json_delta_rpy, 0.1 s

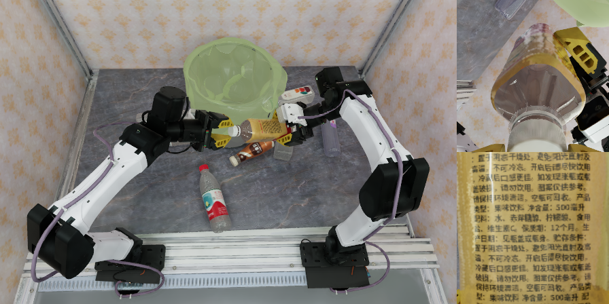R 310 -127 227, 2 77 -64, 96 18 24, 56. L 267 11 292, 25 -87 -41, 63 -18 76, 29. Camera -151 37 947, 48 -3 -88, -2 -100 2

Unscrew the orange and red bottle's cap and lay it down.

{"right": {"grip": 0.17}, "left": {"grip": 0.00}}
